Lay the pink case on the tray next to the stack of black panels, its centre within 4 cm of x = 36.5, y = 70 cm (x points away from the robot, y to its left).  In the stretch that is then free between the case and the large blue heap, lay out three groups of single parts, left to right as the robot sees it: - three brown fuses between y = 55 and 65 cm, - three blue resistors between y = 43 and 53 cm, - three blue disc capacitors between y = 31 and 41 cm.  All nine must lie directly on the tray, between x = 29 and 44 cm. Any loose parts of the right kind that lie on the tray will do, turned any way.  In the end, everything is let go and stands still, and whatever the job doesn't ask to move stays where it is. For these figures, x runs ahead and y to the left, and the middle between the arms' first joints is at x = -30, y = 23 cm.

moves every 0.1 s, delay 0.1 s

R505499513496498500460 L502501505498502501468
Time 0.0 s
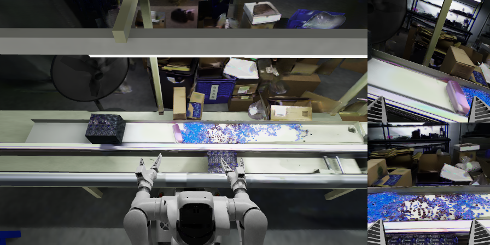C556 R570801381500535594600502499119e547764223 L443799385504534594595468508118e452762222

R509498526493496500460 L504503510497504502468
R513491548488494499460 L508501520496508503483e464540526
R518489562488492498460 L511502525495510504500e455552541
R514486550488494498460e612569637 L510497519498507503500
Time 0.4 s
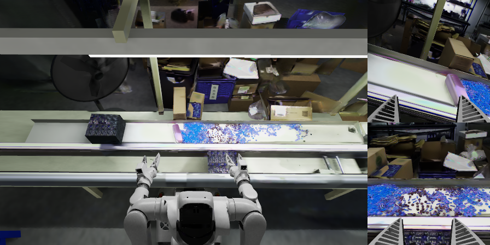C556 R573803394494548588600504505035e559785244 L446802391511542590596473500084e444774231

R523484556479497496481e682502665 L509496520498507504500
R521485543481497495500e664481633 L505500513498505503500
R535482557470497491500e705412656 L507497520498507504500e471529542
R546476564460499488500e718334673 L509503523495509506500e462531557
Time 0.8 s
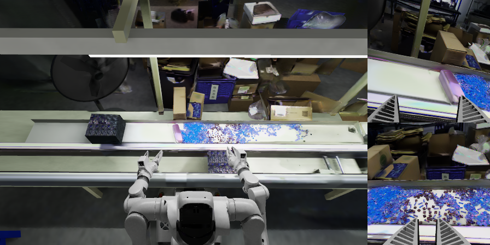C556 R568804404487552585599508511024e581794268 L448802396517546587597476494084e434785245

R561470571450504486500e695291698 L510502529496512509500
R581470566444512484500e659272695 L510501531497512510500
R634469561441525477500e623244681 L510502531497511510500
R677473555447536472500e593259637 L502501520498506507500
